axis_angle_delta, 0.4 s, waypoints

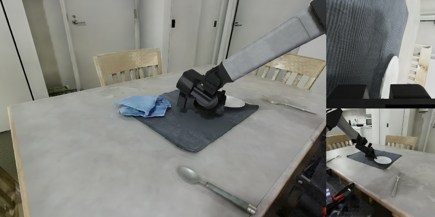R 490 -41 23, 37 -79 -49, 22 -44 87, 5. Camera 197 522 314, 66 -59 -47, -65 -76 5

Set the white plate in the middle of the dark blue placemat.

position: -0.3 -0.3 6.8; rotation: 0.35 0.84 -0.42 0.9; gripper: 0.0
